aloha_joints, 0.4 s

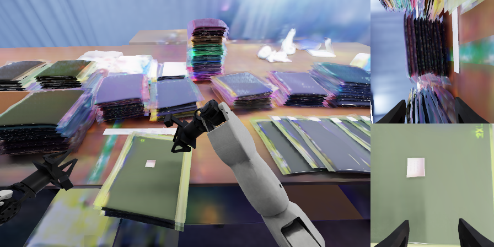R joints -30 -8 30 103 43 -55 99, 531 103 142, 1 64 -77, 99 -9 -6, 49. L joints 4 104 -51 -110 -6 -5 -39, 497 503 124, 93 -34 -17, -16 5 -99, 49. Torso joints -282. Base. Head 0 44. Camera 158 56 604, 73 1 -68, 0 -100 -2
[0.076, 1.823, -0.891, -1.915, -0.100, -0.086, -0.684, 0.54, -0.526, -0.137, 0.521, 1.794, 0.752, -0.953, 1.733, 0.55, -0.282, 0.000, 0.000, 0.000, 0.000, 0.766]

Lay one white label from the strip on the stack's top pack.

done
